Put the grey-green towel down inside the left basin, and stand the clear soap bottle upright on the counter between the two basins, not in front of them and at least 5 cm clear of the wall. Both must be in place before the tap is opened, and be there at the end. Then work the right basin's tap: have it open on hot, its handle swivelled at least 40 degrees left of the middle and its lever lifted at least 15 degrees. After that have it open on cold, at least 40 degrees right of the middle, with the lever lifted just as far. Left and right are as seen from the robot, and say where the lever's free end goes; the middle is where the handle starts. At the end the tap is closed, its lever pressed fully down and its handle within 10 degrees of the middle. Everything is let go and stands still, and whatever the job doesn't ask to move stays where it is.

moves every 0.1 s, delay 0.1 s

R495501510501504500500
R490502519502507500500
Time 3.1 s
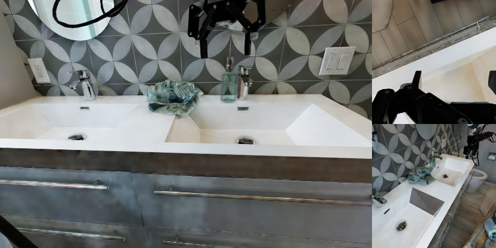C526 R517513351501599485415508551088e436431273

R484503532504512500500
R481503542505515500500
R480503547506517500500
R481502549506518500500
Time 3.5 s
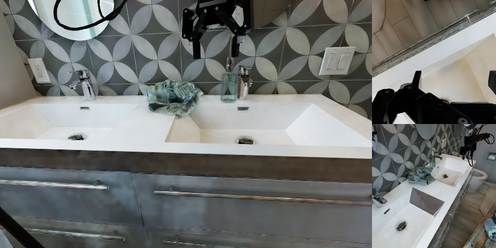C526 R512515359499599489421506561088e436431274

R482502549506519500500
R483502549506519500500
R483502549506519500500
R483502549506519500500
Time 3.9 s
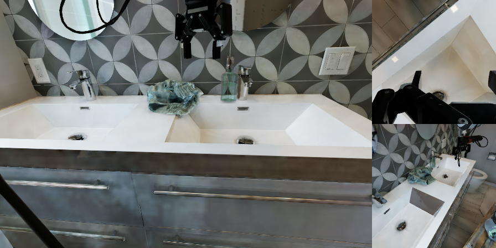C526 R505516373498600495434502575088e437432279

R482501549506519500500
R482501549506519501500
R482501550506520501500
R482502550506520501500
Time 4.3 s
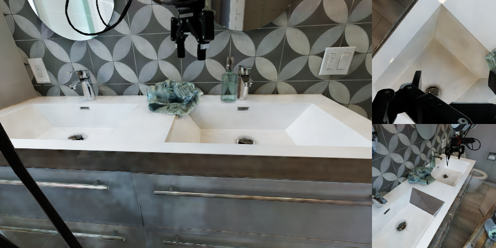C526 R500517385498600500446499584088e438432283

R482502550506520501500
R481502550506519501500
R481502550506519501500
R481502550506519501500
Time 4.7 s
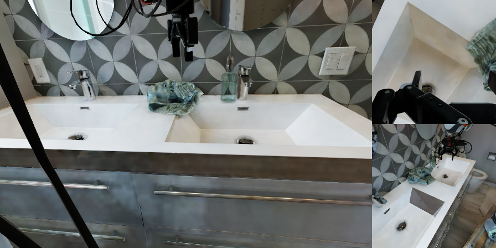C526 R494518397499600506462494592088e440432288

R481502550506519501500
R481502549506519501500
R487501537505514501500
R489500533504513501500
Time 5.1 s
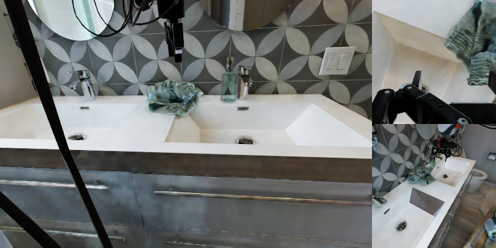C526 R487520410500599512479488597088e441433293

R491500530504512501500
R491499529504511501500
R492499526503509501500
R493499523502508501500
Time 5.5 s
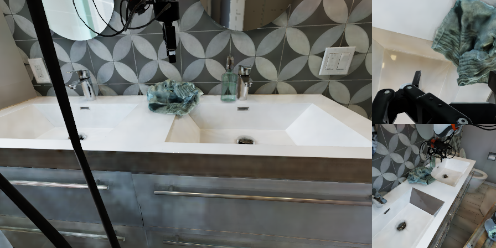C526 R485520416501599515487486598088e441434296

R495499520502507500500
R496499518502506500500
R496499517502506500500
R497499516502505500500
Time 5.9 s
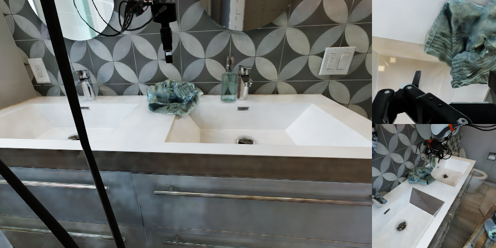C526 R483520420501599516492484598088e442435298

R497499516502505500500
R498499514501505500500
R499499511501504499500
R500499509501503499500
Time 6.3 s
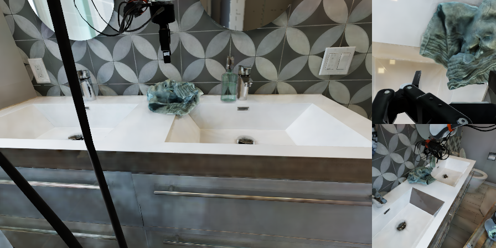C526 R481520422501599517495483598088e442435299

R501499507
R502498506
R502498506
R502499505
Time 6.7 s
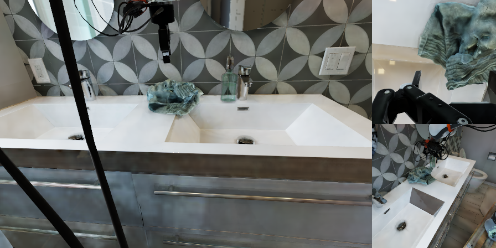C526 R482520423502598518496483598088e442435300

R501499504
R501500502
hold
hold
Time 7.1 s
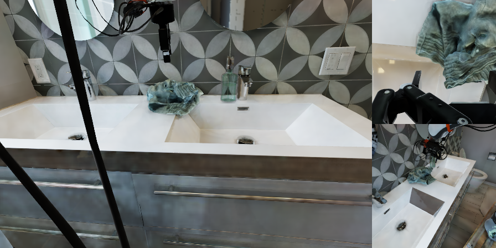C526 R482520424502598518497482598088e442436301

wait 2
R502508506500501501500
R504515513500503501500
R507525522500505501500
R508532528500506501500
R509537531500506501500
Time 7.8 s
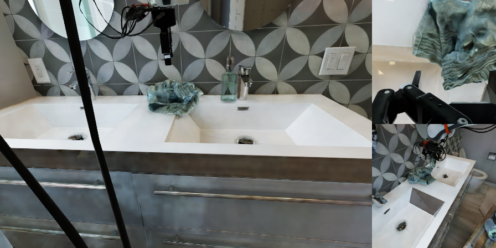C526 R483526429503598518502482598088e444438306

R509538532500506501500
R508538529500505501500
R507538525500504501500
R506538519500503501500
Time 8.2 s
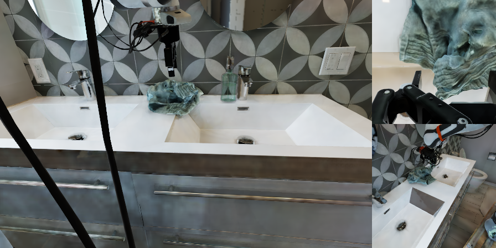C526 R485537436502598518506482598088e447442314

R505538515
R504538511
R503537509
R502526506
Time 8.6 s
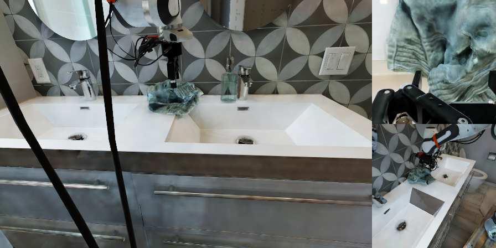C526 R486549440502598518508482598088e450446320

R502523505
R503520504
R503519503
R503516502
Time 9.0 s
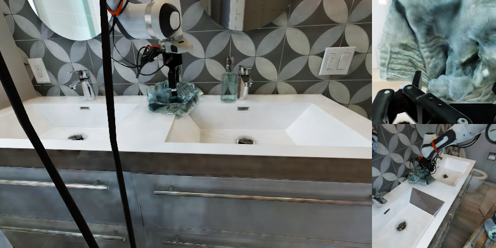C526 R486555442502598518508482598088e451449323

R503517501
R502519500
R502521500
R502523499
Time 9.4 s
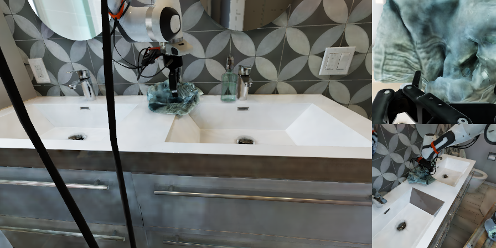C526 R486556443502598520508480598088e451449324

R501525497
R501526496497500500500
R500526495496500500500
R500525494496500500460
